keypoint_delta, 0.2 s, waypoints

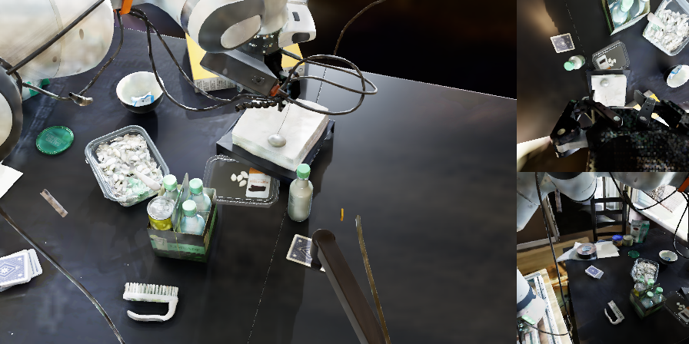R 9 783 758, 1 99 11, -85 -5 53, 88. Camera 1037, 0 80 60, 100 0 0

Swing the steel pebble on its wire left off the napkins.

R505504518517494506513505499
